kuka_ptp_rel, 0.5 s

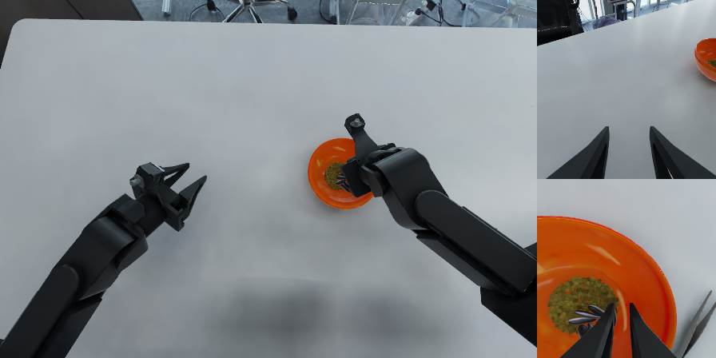R joints -43 31 65 -87 -46 -25 71, 486 -165 34, 30 1 -95, 41 -90 12, 14. L joints 12 -36 -29 101 38 -6 -31, 453 166 100, 72 -51 -47, -58 -81 0, 39. Camera 349 22 552, 21 1 -98, 1 -100 0

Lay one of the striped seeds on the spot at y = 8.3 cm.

R: PTP_REL {A1 -0.36, A2 -0.01, A3 -0.05, A4 0.02, A5 -0.12, A6 0.08, A7 0.28}
R: GRIP(14.7)
L: GRIP(40.0)
